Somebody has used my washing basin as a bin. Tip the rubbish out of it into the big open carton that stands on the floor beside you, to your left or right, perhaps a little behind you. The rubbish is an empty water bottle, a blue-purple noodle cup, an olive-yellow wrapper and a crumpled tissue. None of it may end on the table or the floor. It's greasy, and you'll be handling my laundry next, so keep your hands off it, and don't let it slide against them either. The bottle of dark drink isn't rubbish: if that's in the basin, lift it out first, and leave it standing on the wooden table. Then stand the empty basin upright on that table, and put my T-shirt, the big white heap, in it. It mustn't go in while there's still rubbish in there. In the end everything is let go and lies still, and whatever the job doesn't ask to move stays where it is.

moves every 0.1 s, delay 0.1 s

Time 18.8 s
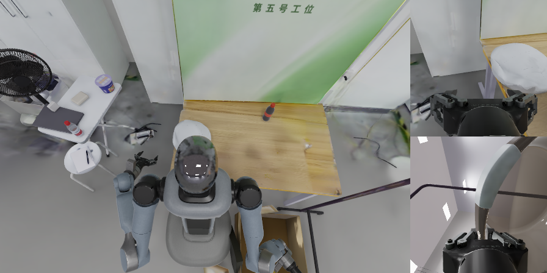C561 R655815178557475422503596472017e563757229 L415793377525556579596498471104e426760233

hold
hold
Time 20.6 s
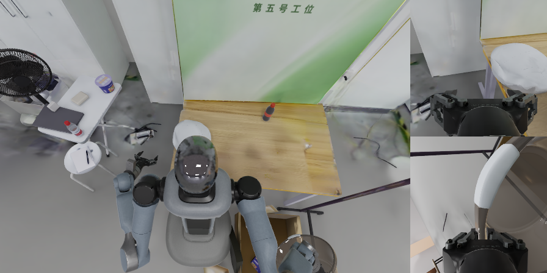C561 R669798209568565467464569563017e562681213 L415793377525556579596498471104e426760233

R514472549520489512490
R515472549519490512490e494484505
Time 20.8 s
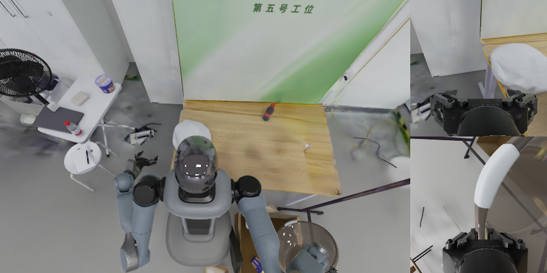C561 R671793220564575483453555569017e561673215 L415793377525556579596498471104e426760233

R514472548519491513490e495499499
R513472548519492513490
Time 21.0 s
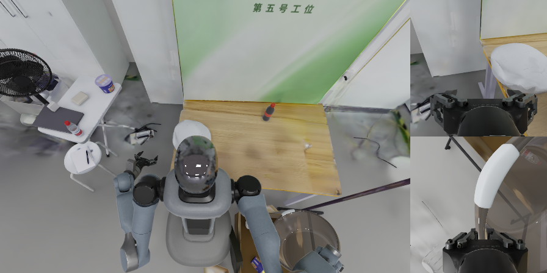C561 R673788231556583498443540572017e562670216 L415793377525556579596498471104e426760233

R510473547519493514490
R507474547519493515490e520505503
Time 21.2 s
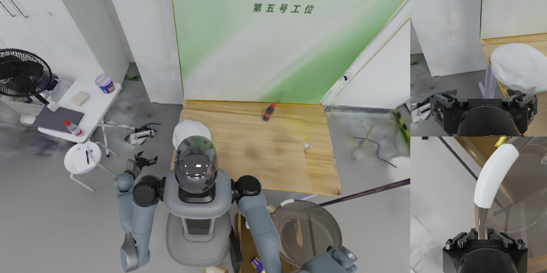C561 R675784241546588513435523573017e564671217 L415793377525556579596498471104e426760233

R503476545520496516490e522510502
R500477545521499518490
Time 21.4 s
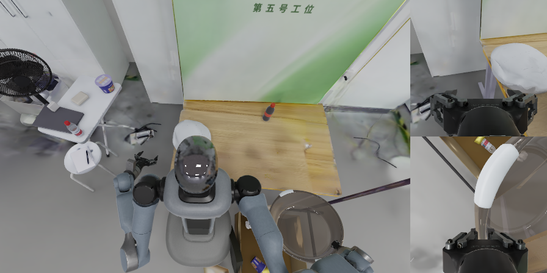C561 R675780250535590527431505572017e569671217 L415793377525556579596498471104e426760233

R491483547522502519490
R484488547522505519490e515520498
